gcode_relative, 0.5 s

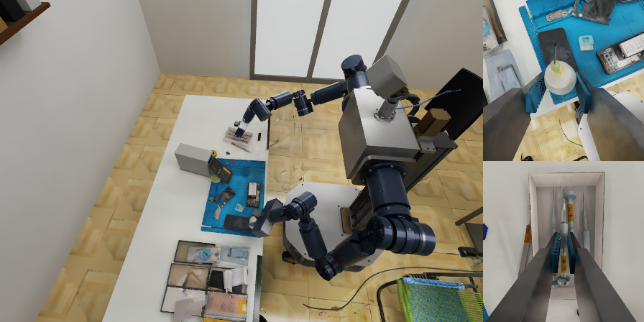R 573 -345 31, 34 -9 -94, -25 -97 0, 10. L 424 244 101, 46 -19 -87, -37 -93 0, 34. Camera 420 710 1197, 7 -59 -80, -99 -12 -1

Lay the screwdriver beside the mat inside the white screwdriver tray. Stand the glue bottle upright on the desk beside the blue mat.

T1 G91 G1 X0.2 Y0.3 Z-0.1 A0.0 B0.0 C0.1 S0.0
T2 G91 G1 X-14.6 Y55.5 Z-44.2 A0.1 B0.0 C3.8 S23.3
